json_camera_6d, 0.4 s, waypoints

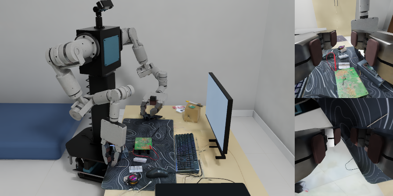R -216 393 1693, -10 92 38, 82 30 -50, 34. L -2 93 1799, -27 41 -87, -96 -6 27, 46. Camera 962, 0 -94 -34
{"right": {"position": [-0.216, 0.393, 1.693], "rotation": [0.570, -0.260, 0.779, 0.816, 0.295, -0.498], "gripper": 0.034}, "left": {"position": [-0.002, 0.093, 1.799], "rotation": [-0.057, -0.912, -0.405, -0.962, -0.058, 0.266], "gripper": 0.046}}

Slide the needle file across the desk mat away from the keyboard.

{"right": {"position": [-0.211, 0.389, 1.691], "rotation": [0.571, -0.260, 0.779, 0.815, 0.291, -0.500], "gripper": 0.034}, "left": {"position": [-0.004, 0.094, 1.800], "rotation": [-0.060, -0.912, -0.405, -0.962, -0.056, 0.268], "gripper": 0.044}}
